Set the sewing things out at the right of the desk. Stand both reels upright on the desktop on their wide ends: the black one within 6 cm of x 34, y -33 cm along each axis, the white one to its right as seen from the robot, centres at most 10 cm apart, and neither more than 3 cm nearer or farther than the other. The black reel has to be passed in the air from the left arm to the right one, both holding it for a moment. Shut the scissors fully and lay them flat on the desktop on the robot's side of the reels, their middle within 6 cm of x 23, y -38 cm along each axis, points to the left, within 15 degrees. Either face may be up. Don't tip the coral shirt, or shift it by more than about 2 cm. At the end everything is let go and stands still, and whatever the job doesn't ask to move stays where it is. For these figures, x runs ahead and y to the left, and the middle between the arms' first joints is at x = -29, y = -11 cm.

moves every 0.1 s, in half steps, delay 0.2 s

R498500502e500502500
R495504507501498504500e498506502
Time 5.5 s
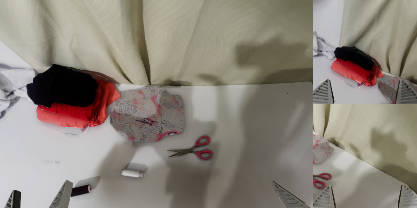C569 R576599255495560580585460535119e634570141 L442614247496537593594471516119e418563088

R488506514499498508500e494514503
R485510520499498510500e493522509
R478510529500496512500e489528512
R471510536502494514500e486534514
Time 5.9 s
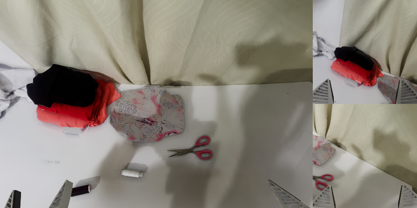C569 R575601256492560579585463537119e633572142 L442614247496537593594471516119e418563088

R466510543502492516500e484538516
R458512544500490518500e480542519
R452514547501488520500e477546525
R444514548501486520500e474548530
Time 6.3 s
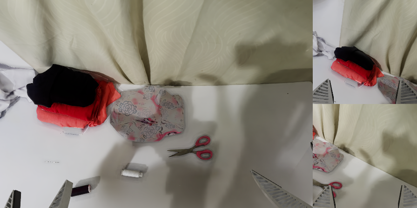C569 R567605262482560578586472542119e631578144 L442614247496537593594471516119e418563088

R434516545498482518500e471548538
R425516545500480516500e470548545
R421518541500478516500e466546545
R412522532498474514500e464544549
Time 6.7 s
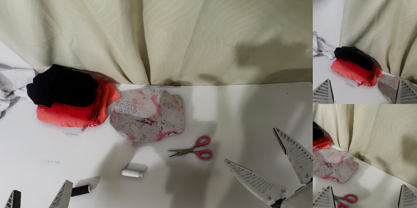C569 R556610269467559574584483551119e626587149 L442614247496537593594471516119e418563088

R405522525496472513500e463540556
R399522518497470508500e462536560
R400524510497468506500e460532560
R399528498496466503500e460528560
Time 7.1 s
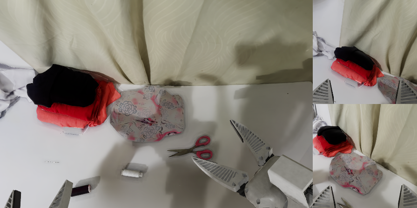C569 R535619274446557562572494569119e618596159 L442614247496537593594471516119e418563088

R402528489496464501500e462522562
R406528481495464497500e464516563
R414530475495464495500e466510561
R425532472497466492500e468506559
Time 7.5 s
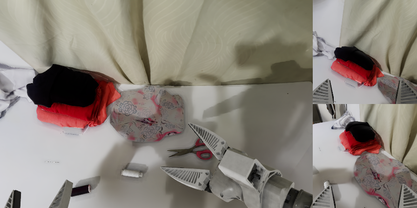C569 R514628270432560543552498585119e611602170 L442614247496537593594471516119e418563088

R437532470497468490500e469504555
R447530467496470488500e471500552
R460526471498472488500e474498548
R472526474498476488500e479496541
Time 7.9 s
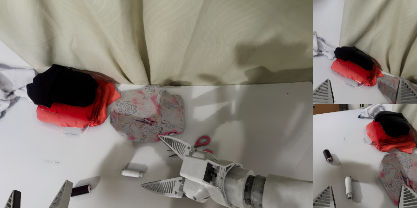C569 R499637262428566523530500595119e605603180 L442614247496537593594471516119e418563088

R479522477498480488500e483494535
R486516484499484490500e486494530
R493512491499490492500e489496522
R497508496501494496500e494498513
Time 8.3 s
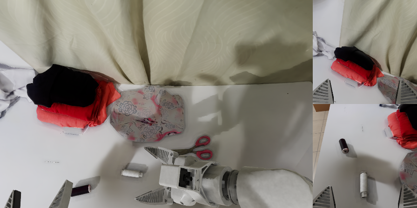C569 R493643256431572510515500599119e601603187 L442614247496537593594471516119e418563088

Re497498506
hold
hold
hold
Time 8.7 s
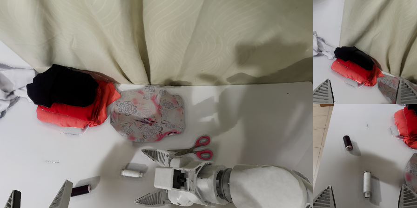C569 R492645254433574506510500600119e600602189 L442614247496537593594471516119e418563088

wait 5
R489530506e489508495
R467588509500504500500e471524478
R458602504e466530470
R475560491e477518481
R486528490e488510489
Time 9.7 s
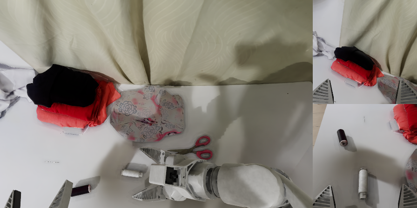C569 R489654256433574508511499599119e598604188 L442614247496537593594471516119e418563088

R488522489e491508491
R488522489
R486532484494502501500e488510487
R490522483
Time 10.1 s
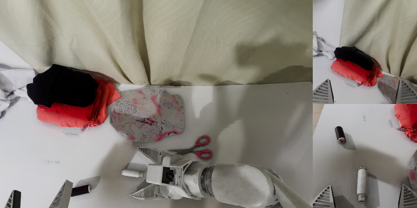C569 R488656257433574509511498599119e597605187 L442614247496537593594471516119e418563088

R485532480494502501500e488510487
R487530478494502501500e490510487
R485530476494502501500e488510487
R478540471492504501500e483514482
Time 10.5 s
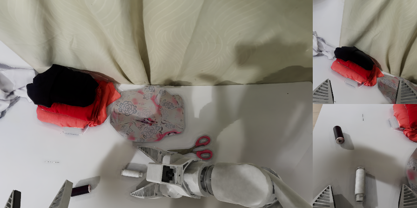C569 R489656258433574509511497599119e596605187 L442614247496537593594471516119e418563088

R487524476492500501500
R480534472492502501500e486514484
R487524476
R482532470492502501500e488512484
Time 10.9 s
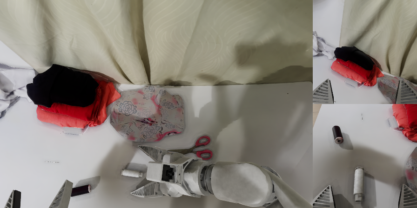C569 R489656259433574509511497599119e596605187 L442614247496537593594471516119e418563088

R489524475494502501500
R482532470492502501500e488512486
R485530468492500501500e490510487
R479536465490502501500e485514482
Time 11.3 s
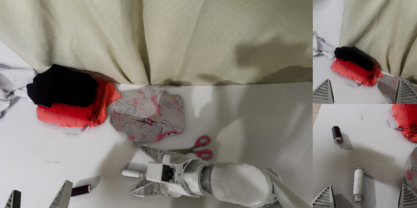C569 R489656259433574510511496599119e596605187 L442614247496537593594471516119e418563088

R486524472492500501500e490510487
R476540459490502501500e485516482
R484524472494502501500
R485530468492502501500e492510485
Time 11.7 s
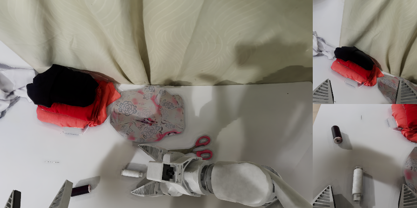C569 R489656259433574510511497599119e596605187 L442614247496537593594471516119e418563088

R483530468492502501500e492510485
R480532460490500501500e490510485
R473540453488502502500e485516480
R483524464492500501500
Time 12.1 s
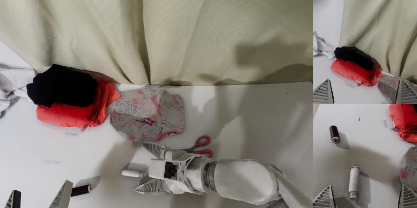C569 R490655261434574511511496599119e597604188 L442614247496537593594471516119e418563088

R480534456490500501500e490512483
R487526467492500501500
R480532458490500501500e490512483
R487526465492500501500e494508489
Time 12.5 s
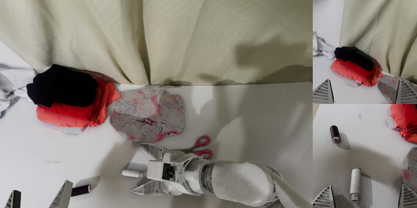C569 R489656260434574511511496599119e596605187 L442614247496537593594471516119e418563088

R477538453488500502500e489512481
R483526462490500501500e492508487
R472542445486500502500e487514480
R482526460488500502500
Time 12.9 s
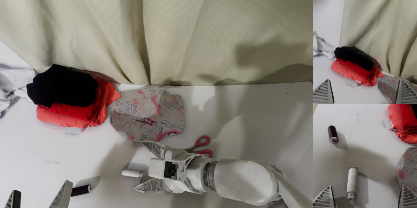C569 R490655261434574512512494599119e597604188 L442614247496537593594471516119e418563088

R484532454488498502500e492510485
R489526463490498501500e496508486
R480540446486498502500e491512481
R484526460490500501500
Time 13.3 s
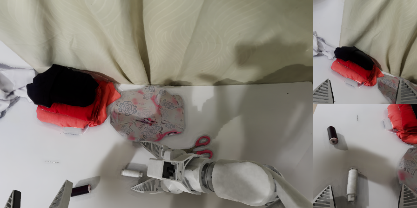C569 R489655261434574512512495599119e596605188 L442614247496537593594471516119e418563088

R481534452488500502500e492510483
R484532456488500502500e494510485
R477538449488500502500e489512481
R484526460490500501500e494508487
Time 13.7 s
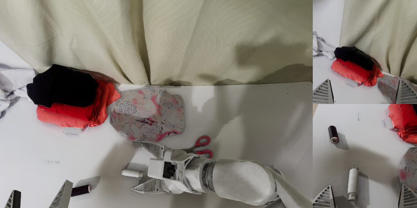C569 R489655261434574512512495599119e596605188 L442614247496537593594471516119e418563088

R474540445486500502500e487514480
R484526460490498501500e492510485
R483526462490500503500
R475538451488500504500e487514482
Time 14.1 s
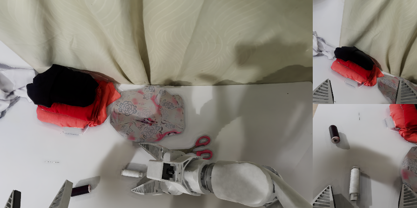C569 R490655261434574512512495599119e596605187 L442614247496537593594471516119e418563088

R483526464490500501500e492508489
R481526462490500501500e490510487
R468544446486500504500e483516480
R480526460488500504500
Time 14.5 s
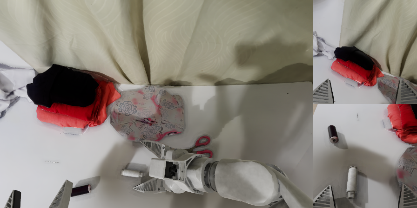C569 R490655261434574512512494599119e597604188 L442614247496537593594471516119e418563088

R477536451486500504500e490512483
R480532454488498502500e492510485
R472540445486498504500e487514480
R480526458490500503500e492510485
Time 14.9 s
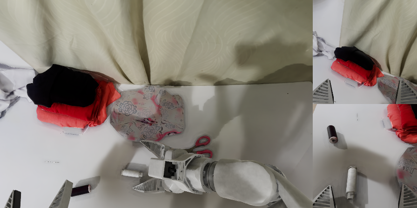C569 R490655261434574512512494599119e597605188 L442614247496537593594471516119e418563088

R480526460488500504500
R471540449486500504500e485514482
R481526462490500501500
R473536451488500502500e490512483
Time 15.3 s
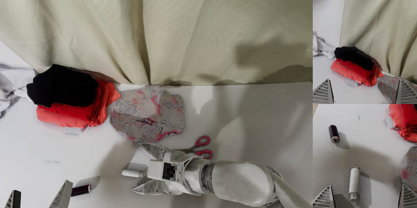C569 R490656261434574512512495599119e596605187 L442614247496537593594471516119e418563088

R483526464490500501500e494506489
R483526462490498501500
R475538449486498502500e490512483
R483526462490500503500
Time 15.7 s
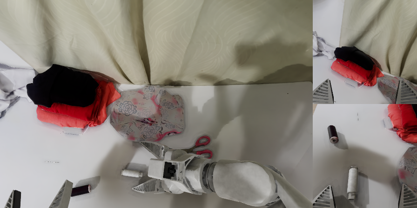C569 R489655261434574512512495599119e596605187 L442614247496537593594471516119e418563088

R480534454488500502500e492510483
R480532458488500502500e492510485
R483526464490500503500
R480534458488500502500e492510483
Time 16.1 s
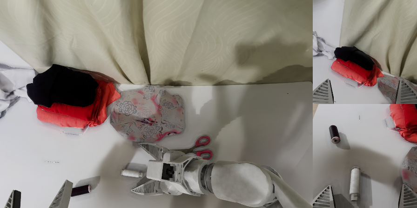C569 R489656260434574511512495599119e596605187 L442614247496537593594471516119e418563088

R485526466492500501500e494506489
R478538455488500502500e490512483
R483526464490500501500e492508489
R483526464490500501500
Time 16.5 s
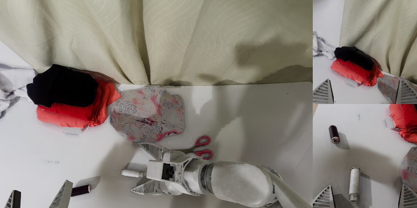C569 R489656260434574512512495599119e596605187 L442614247496537593594471516119e418563088

R480534458488500502500e492510485
R484532460490500501500e494510485
R478538455488500502500e489512481
R483526464490500501500e492508487
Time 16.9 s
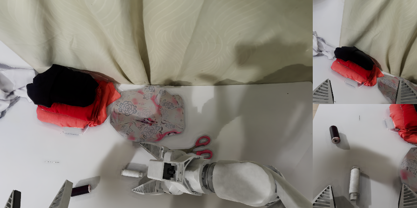C569 R489655261434574511512495599119e596605187 L442614247496537593594471516119e418563088

R483526466490500503500
R488530459488500502500e496508484
R486532459488500502500e496508484
R481540452486500502500e491512481
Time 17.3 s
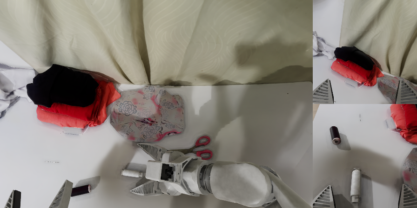C569 R488656260434574511512496599119e596605187 L442614247496537593594471516119e418563088

R487526463490500501500e494508487
R487526463490500501500
R482536454488500502500e492512483
R487526465490500501500
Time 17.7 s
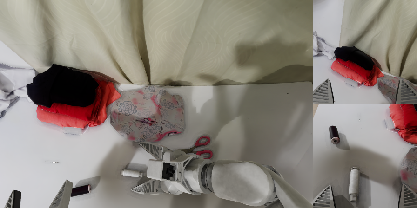C569 R489656260434574511512495599119e596605187 L442614247496537593594471516119e418563088

R484532458490500501500e494508485
R489518467492500501500
R500500500500500500500
R500500500
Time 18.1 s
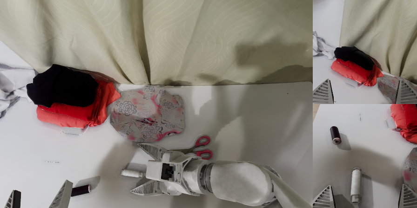C569 R488656260433574511512496599119e595605187 L442614247496537593594471516119e418563088

R493516491
R493514491
R497512490
R495516491e493506495
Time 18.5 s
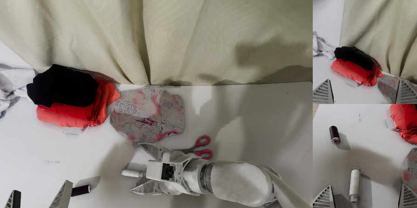C569 R489656260434574511511495599119e596605187 L442614247496537593594471516119e418563088

R495512493e495504497
R495512493
R491518491e491506495
R493514491
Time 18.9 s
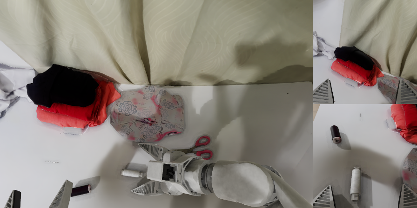C569 R489656260434574511511495599119e596605187 L442614247496537593594471516119e418563088

R497512490
R494516489
R497514490
R492516489e493506495
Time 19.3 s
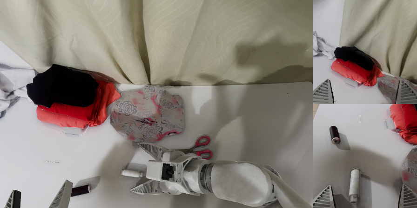C569 R488656261433574511511495599119e596605187 L442614247496537593594471516119e418563088

R495512491
R492516489e493506495
R492518487e493506495
R488520487494502501500e489508493
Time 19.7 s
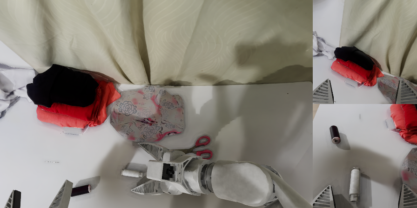C569 R489656260434574511511495599119e596605187 L442614247496537593594471516119e418563088

R492514487e491506495
R484522484492502501500e487510492
R490514485
R496512486
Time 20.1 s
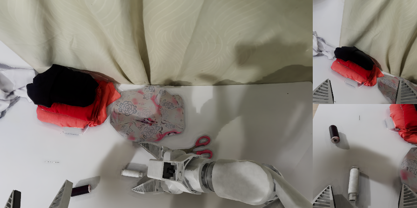C569 R489656261434574511511495599119e596605187 L442614247496537593594471516119e418563088

R496516484e499504492
R496512488e501504492
R492518483e496506488
R494512487
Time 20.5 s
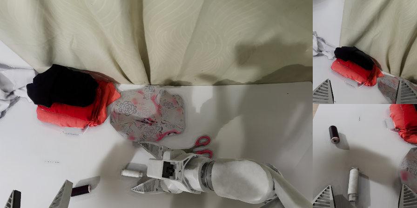C569 R489656261434574511511495599119e595605187 L442614247496537593594471516119e418563088

R496514484e501504490
R496512486
R494516485e498506488
R496512488
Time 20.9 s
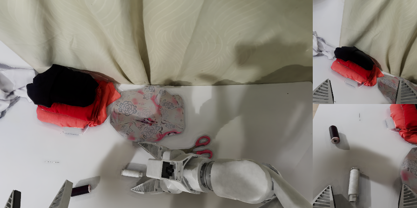C569 R489656261434574511511495599119e595605187 L442614247496537593594471516119e418563088

R492516483e496506488
R494512487
R490518483e494508487
R492514485
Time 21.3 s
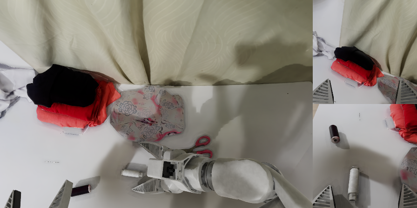C569 R489656261434574511511495599119e596605188 L442614247496537593594471516119e418563088

R492516485e496506488
R494512487e499504490
R492512487
R488518484e494508487
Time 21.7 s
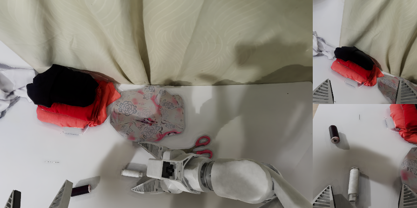C569 R489656261434574511511495599119e595605187 L442614247496537593594471516119e418563088

R492514485
R490516483e496506488
R494512487e499504490
R492512485e497506490
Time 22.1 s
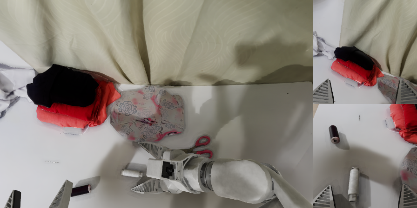C569 R489656261434574511511495599119e595605187 L442614247496537593594471516119e418563088

R490514485
R486518484e494508487
R490512485
R488516484e494508487
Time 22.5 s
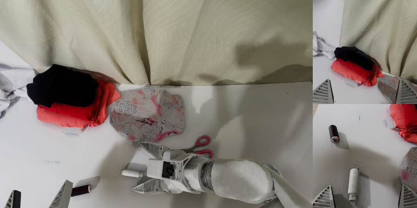C569 R489656261434574511511495599119e595605187 L442614247496537593594471516119e418563088

R492514487
R490516485e496506488
R492512487
R490516483e496508486
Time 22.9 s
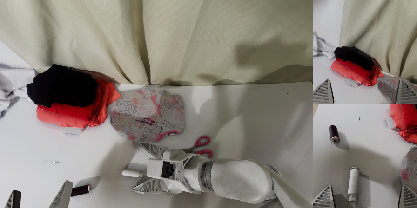C569 R489656261434574511511495599119e595605188 L442614247496537593594471516119e418563088

R492512487
R488516484e496508486
R492512485
R494516485e498506488
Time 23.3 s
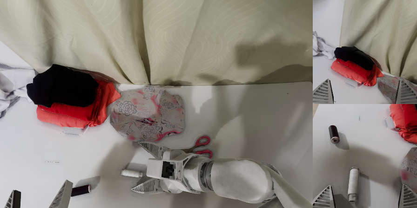C569 R489656261434574511511496599119e595605188 L442614247496537593594471516119e418563088

R494512489
R496516484e501504490
R496512488
R492516487e498506488
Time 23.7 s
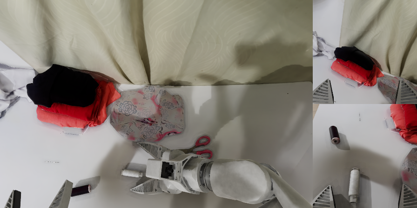C569 R489656261434574510511496599119e595605187 L442614247496537593594471516119e418563088

R494512489
R494516487e499506490
R496512488
R496516486e501504490
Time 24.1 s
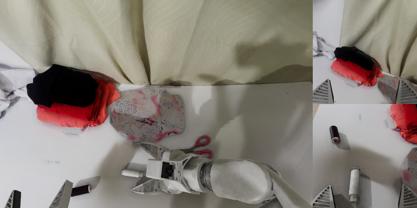C569 R488656261434574510511496599119e595605187 L442614247496537593594471516119e418563088

R497512490
R492516487e498506488
R494512489
R492516489e499506490
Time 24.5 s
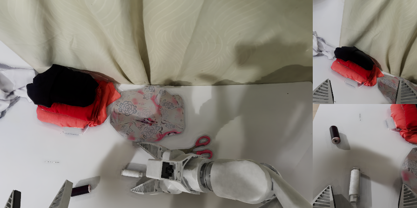C569 R489656261434574510511496599119e595605187 L442614247496537593594471516119e418563088

R497512490
R490516487e496506488
R492512489
R494516487e501504490
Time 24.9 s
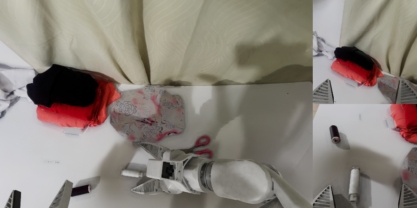C569 R489656261434574510511496599119e595605187 L442614247496537593594471516119e418563088

R497512490
R494516489e499504490
R495512491
R494516489e499504490
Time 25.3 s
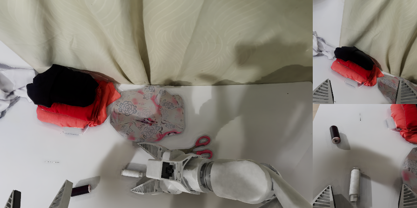C569 R489656260434574510511496599119e595605187 L442614247496537593594471516119e418563088

R495512491
R490516489e498506488
R504488485e505500493
R520446471492504501500e519490503
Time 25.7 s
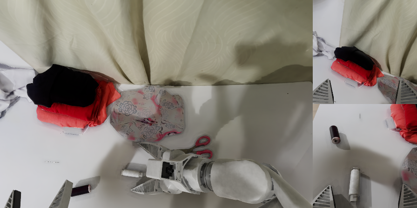C569 R489656260434574510511496599119e595605187 L442614247496537593594471516119e418563088

R528428466490504501500e525484509
R518458481e517488506
R505488493
R499496496
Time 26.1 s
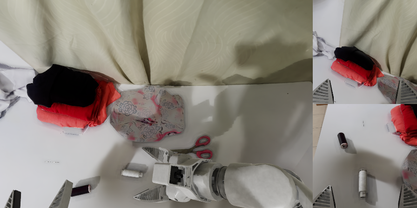C569 R492647256434574508512500599119e598604188 L442614247496537593594471516119e418563088

R498496498
R498496498
R498496498
hold
hold
